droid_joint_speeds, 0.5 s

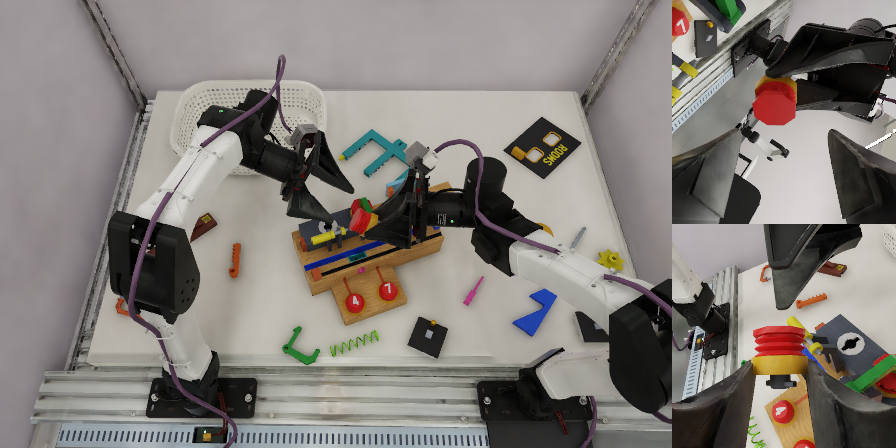R joints 29 76 45 22 -54 12, 244 -5 230, 11 99 -11, 93 -14 -34, 42. L joints -17 102 93 -66 63 -35, 273 56 257, -15 -89 -43, 23 -45 86, 71. Camera -182 46 958, 50 1 -86, 1 -100 -1

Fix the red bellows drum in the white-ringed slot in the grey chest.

[0.00, -0.01, 0.00, 0.00, 0.01, -0.01, 0.69, 0.00, 0.00, 0.01, -0.01, 0.00, 0.00, 0.21]
